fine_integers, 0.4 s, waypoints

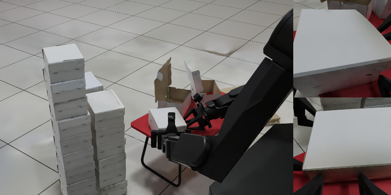R 444 27 43, 56 73 -39, 79 -61 -1, 44. L 453 117 38, 63 -69 -35, -74 -67 -1, 100. Camera -272 1057 871, 58 -65 -49, -75 -66 -1
44435,2694,4303,-20462,-9961,-13478,4388,45268,11702,3773,20710,-9197,14356,10000

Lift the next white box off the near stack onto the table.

44937,3145,4760,-20240,-9934,-13583,4438,45394,10945,3682,20583,-9242,14255,10000
